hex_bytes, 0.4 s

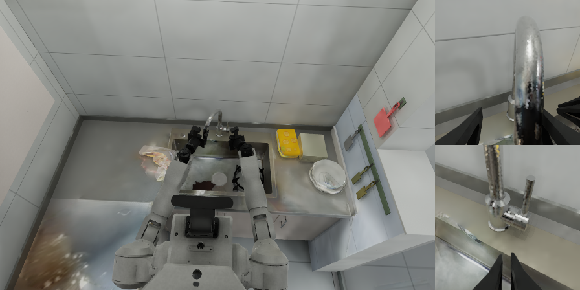R 108 1320 919, -37 48 80, 91 0 42, 8. L -56 1200 881, 44 14 89, 90 -1 -44, 54. Camera 1629, 2 84 55, 100 -2 0

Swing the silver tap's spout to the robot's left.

6637BF5D278B5E286115E81A5408D9800800800643
